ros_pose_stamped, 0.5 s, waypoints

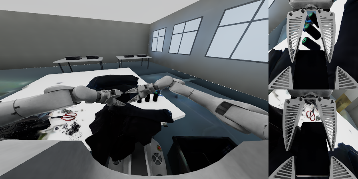R 289 82 194, 15 85 -50, 72 26 65, 74. L 267 120 194, 67 -46 -57, -72 -26 -64, 91. Base. Camera -238 26 576, 87 0 -50, 0 -100 0
right_pose: {position: {x: 0.2893, y: 0.0821, z: 0.1941}, orientation: {x: -0.376, y: -0.781, z: -0.481, w: 0.134}}
right_gripper: {position: 0.0738}
left_pose: {position: {x: 0.2674, y: 0.1195, z: 0.1941}, orientation: {x: -0.648, y: 0.606, z: -0.457, w: 0.069}}
left_gripper: {position: 0.0909}
base: {forward: 0.0000, left: 0.0000, turn_left: 0.000}

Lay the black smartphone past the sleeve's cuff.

right_pose: {position: {x: 0.2877, y: 0.0533, z: 0.1951}, orientation: {x: -0.432, y: -0.749, z: -0.478, w: 0.158}}
right_gripper: {position: 0.0328}
left_pose: {position: {x: 0.2573, y: 0.1477, z: 0.2295}, orientation: {x: -0.649, y: 0.589, z: -0.473, w: 0.087}}
left_gripper: {position: 0.0922}
